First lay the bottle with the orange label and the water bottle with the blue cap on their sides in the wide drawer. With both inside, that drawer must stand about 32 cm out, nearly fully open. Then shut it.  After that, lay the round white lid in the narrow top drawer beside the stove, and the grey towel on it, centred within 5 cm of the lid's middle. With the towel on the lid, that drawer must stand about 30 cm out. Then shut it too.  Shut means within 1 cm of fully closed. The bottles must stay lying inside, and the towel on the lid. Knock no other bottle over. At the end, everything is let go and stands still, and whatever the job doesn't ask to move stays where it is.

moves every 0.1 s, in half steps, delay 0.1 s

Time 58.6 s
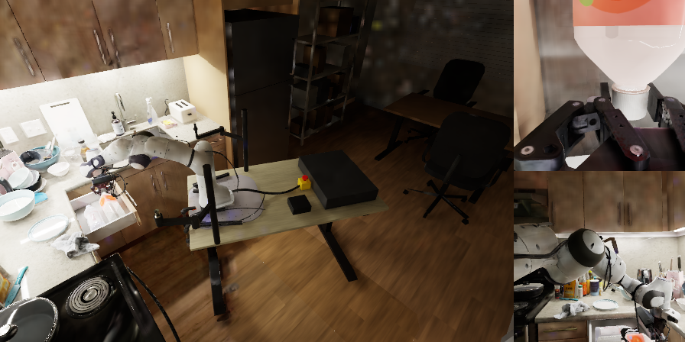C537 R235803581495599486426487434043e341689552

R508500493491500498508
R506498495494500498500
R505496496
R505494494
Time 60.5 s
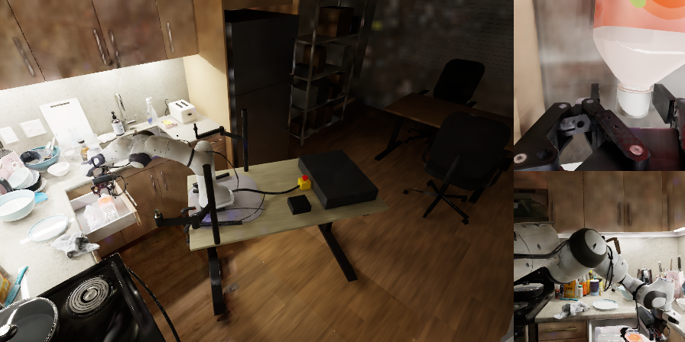C537 R236803580496598482426485435056e341688553

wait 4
R499480504
R500456510
R514410515498500503500
R526370519494502505500
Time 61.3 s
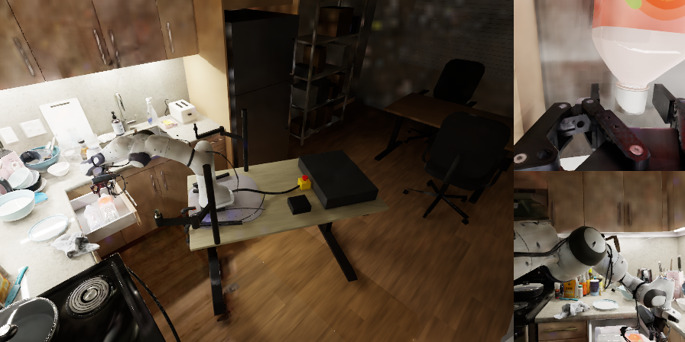C537 R236801580495598482426485435056e342685553

R566364512485502514494
R570398503486500512494
R604414488479502522500
R630438470470502533500
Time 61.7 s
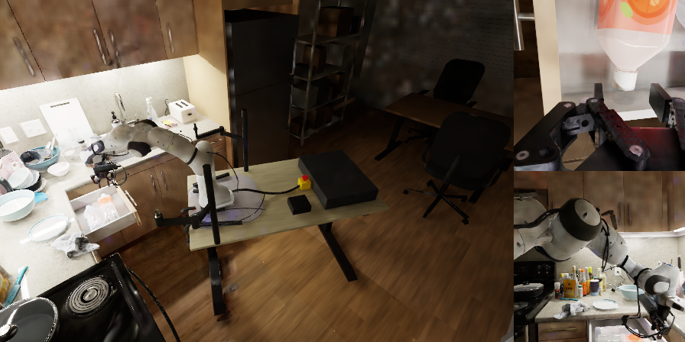C537 R241783584490597478428478435050e347669554

R660450461464504541500
R683466467462504544493
R693478480462504547493
R686504503466506545493
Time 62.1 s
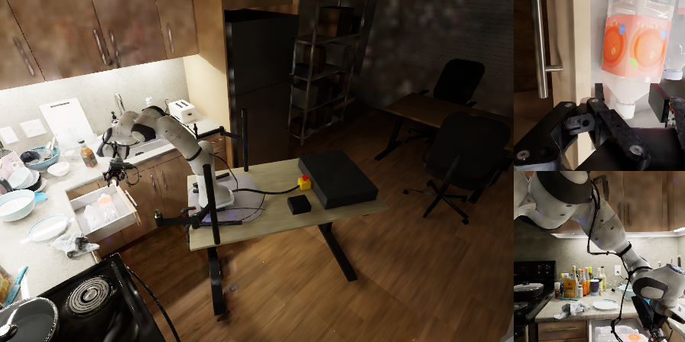C537 R261779579474588461434454440046e359650556

R674528521471508541500
R633560520476508535500
R594584508479508532500
R527592488485508524500
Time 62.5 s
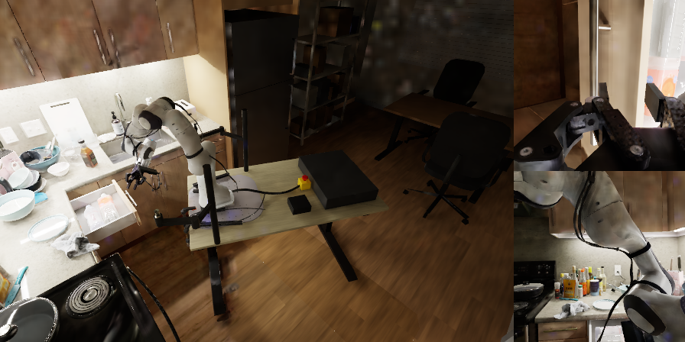C537 R289785578458575448445434449041e368641565

R475598474492506514500
R443590469497506508500
R428580473501506506500
R432564491502508504500
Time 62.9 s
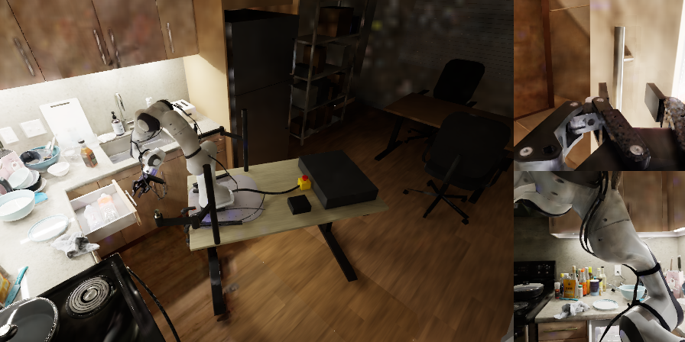C537 R293796571454568443450427454041e363647569

R441552508505508504500
R453540522505510504500
R461530531506510502500
R465524533504510501500
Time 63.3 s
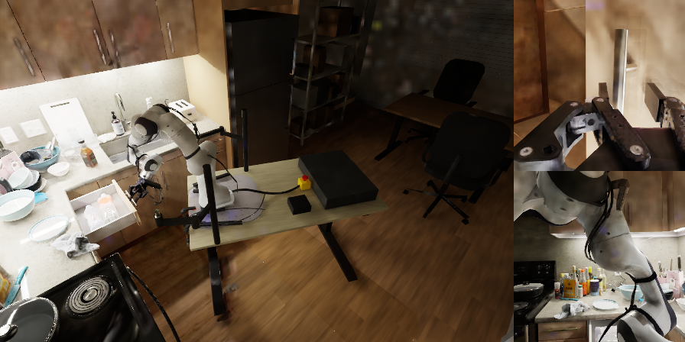C537 R289801566454567442451426453041e359652568

R466520532504510501500
R467520530503510502460
R468520529503510502460
R474518525503508502460
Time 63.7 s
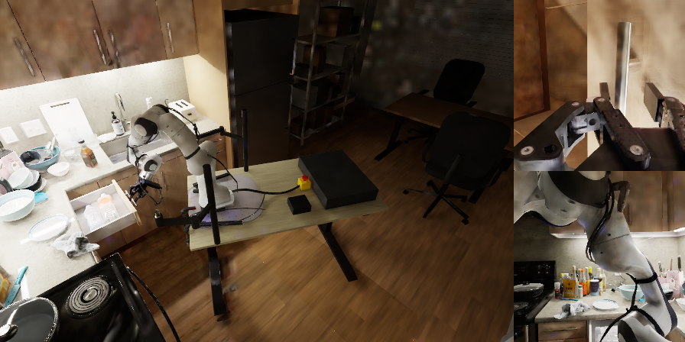C537 R287801568453568444450427454035e358652568

R484516518503506500470
R492510511502504501479
R496500509500502500487
R496500509502502501486
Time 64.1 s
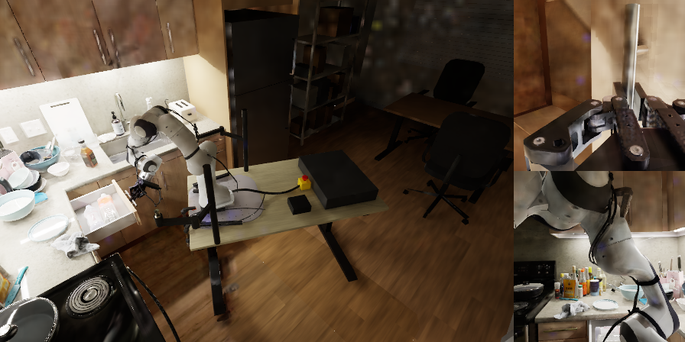C537 R285803569451568445449427454013e357654568

R496500509500502500486
R496500509
R496500509
R496500509
R496500509
R496500509
R496500509
R496500509
R496500509
R496500509
R484500498498502503490
R472500487496502505490
R440500460493502510490
R411498432488502516490
R384498408483502520490
R368498393480500523490
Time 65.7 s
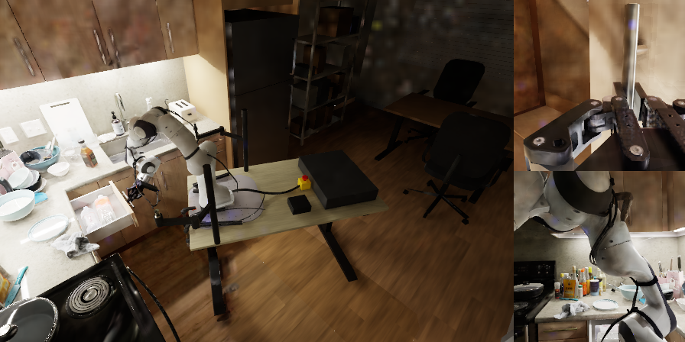C537 R280803565449565444451424456013e355656568

R362498388480500523490
R362498388479498524490
R365498390479498524490
R368496393479498524490
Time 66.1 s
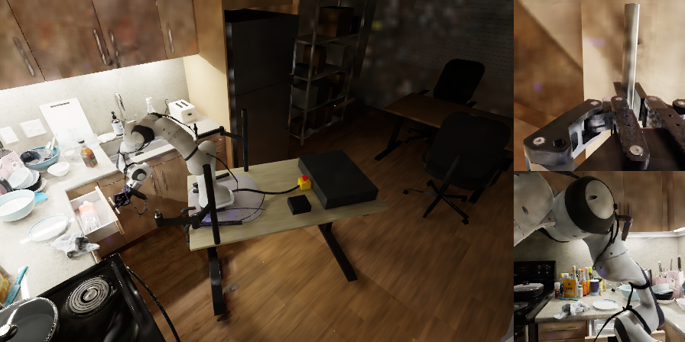C537 R262803549443555439459417463013e350664565

R370496394479500524490
R370496394479500524490
R376498399482498521490
R382498404484498518490
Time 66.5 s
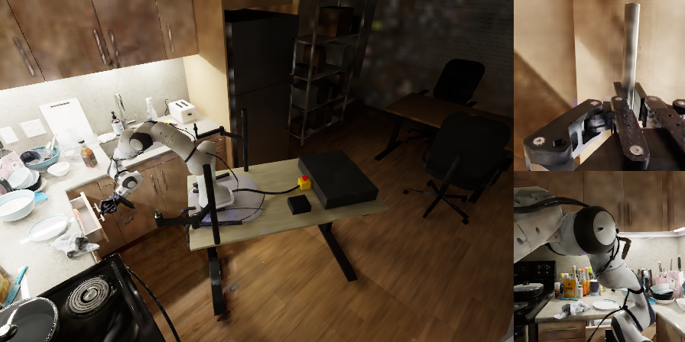C537 R245803534438543435468410471013e346674562

R399498418488498513490
R412500431491500508490
R430500447494500505490
R441500458
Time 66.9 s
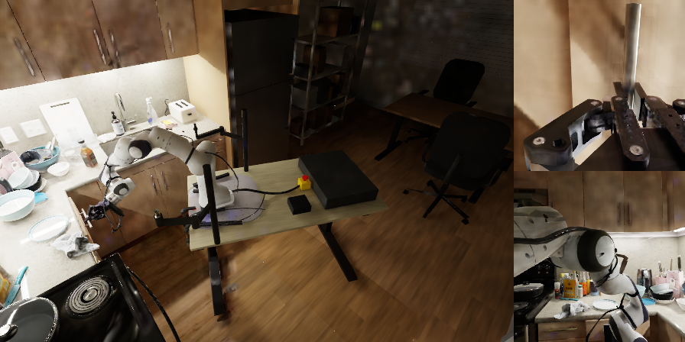C537 R232803522435535432474406476013e342683558

R453500467
R459502474
R469502481
R475502486
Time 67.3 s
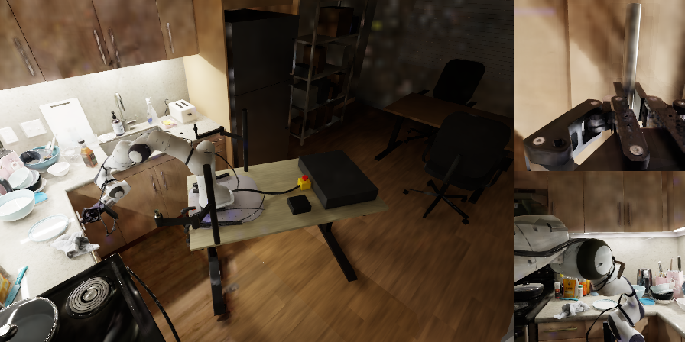C537 R227803517435534432476406476013e341688556

R480502493
R485502496
R488502499
R490502500
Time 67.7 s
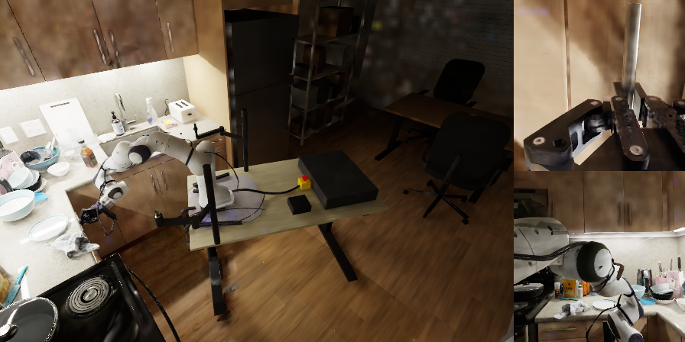C537 R225803516435533432476406477013e341689555

R490502500
R490502500
R492502501
R492502501
R492502501
R492502501
R492502501
R492502501
R492502501
R496500502
R500498500500500500490
R502498501500500500520
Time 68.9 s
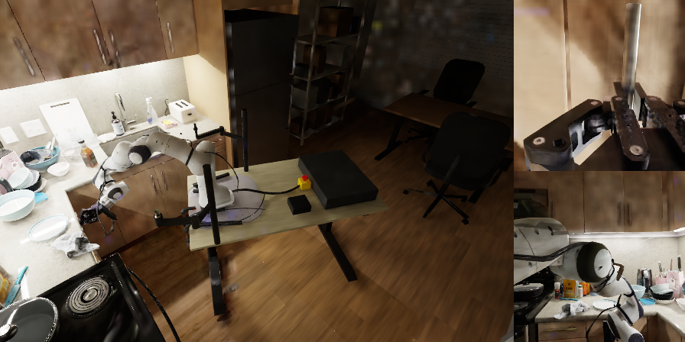C537 R225803516435533432476406477013e341689555

R502498501500500500520
R502498501500500500520
R502498501500500500520
R518490513500500500511
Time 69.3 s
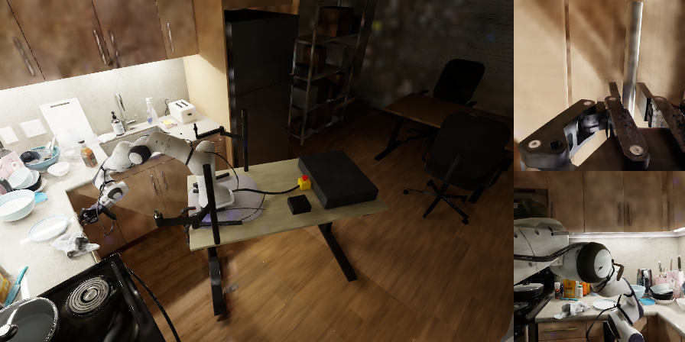C537 R225803516435534432476406477027e341689555

R531480526
R575466539498498499500
R621448549498494499500
R655440504497488500500
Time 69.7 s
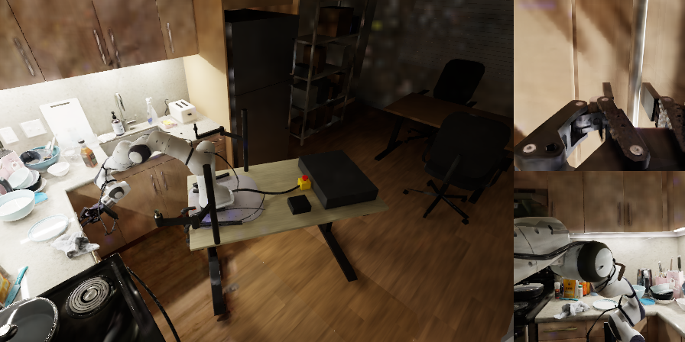C537 R228804519435534432474406477034e341687557

R675438457496484499500
R681446403497480498500
R677454368495478496500
R669458357497478498505
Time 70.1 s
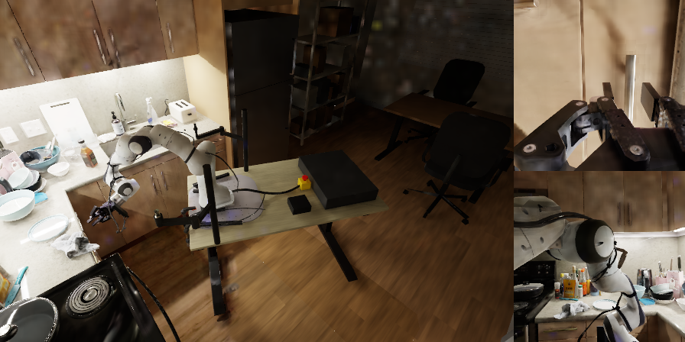C537 R247800515439534428474406478034e344676559

R663462357497480498505
R658464364497480498505
R654466369496482499500
R638470371496482499500
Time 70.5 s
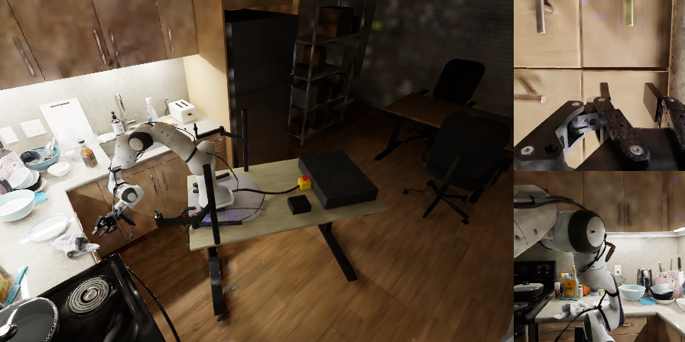C537 R267800492448534422473406478039e347669553

R622474372497484500500
R578486376499488502500
R540496380499490502500
R509506402500494503500
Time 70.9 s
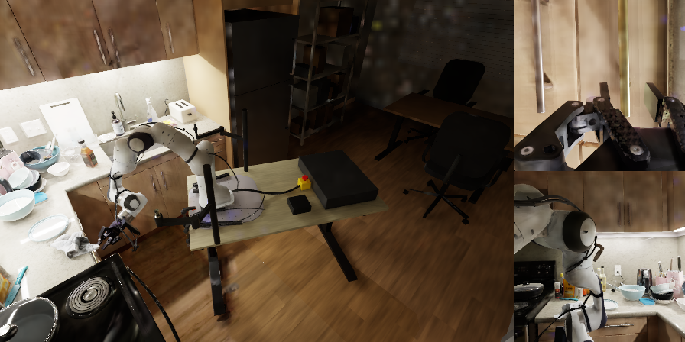C537 R281799471454533417473406478040e348668546

R486518419
R479520444
R482520461
R490514480
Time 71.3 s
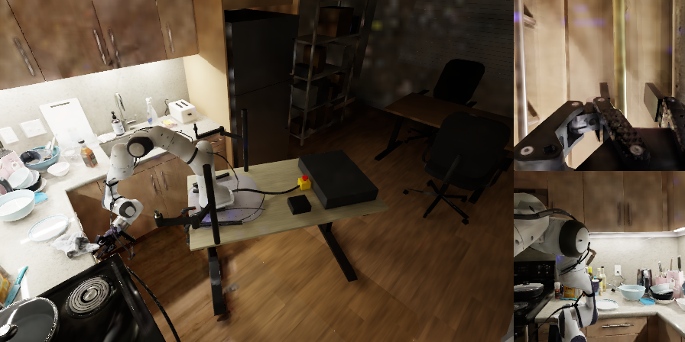C537 R280801458455532417473406478040e347671539

R497506490
R501500496
R505498496
R508496496502498501460
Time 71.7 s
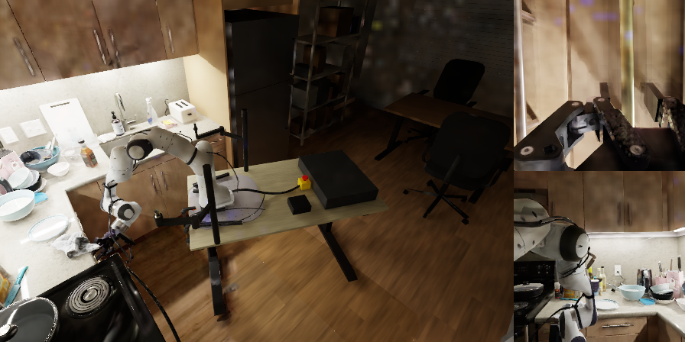C537 R278802457455532417474406478040e346674538

R508496496502498501460
R508496496502498501462
R507496498502498501472
R506496499502498501481
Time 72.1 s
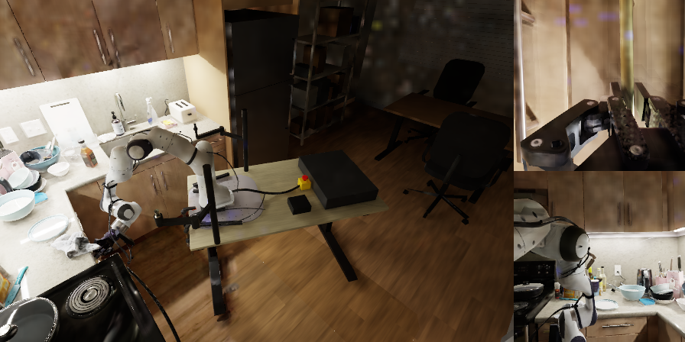C537 R278802456455532417474406478016e346674538

R506496499502498501486
R506496499502498501486
R506496499502498501486
R506496499
R506496499
